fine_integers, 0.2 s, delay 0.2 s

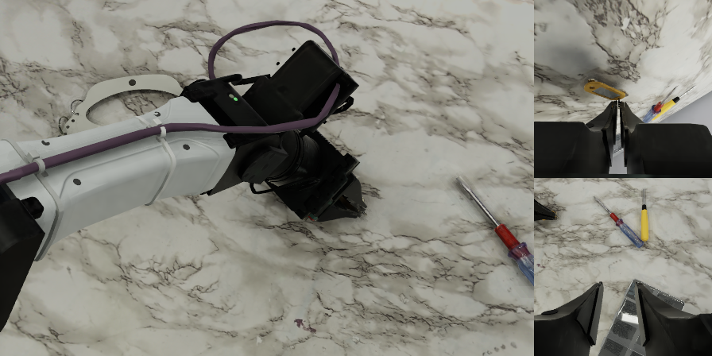R 289 -220 208, 79 19 -58, 22 -97 -1, 36. L 424 11 27, 31 -36 -88, 81 -38 44, 2. Camera 134 -4 755, 36 14 -92, 37 -93 0
28948,-22046,20798,-26839,-2997,-13821,3633,42372,1065,2742,22721,13653,1164,186

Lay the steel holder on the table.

28940,-22048,20788,-26839,-2997,-13820,3752,42463,1162,2527,22718,13670,1294,0
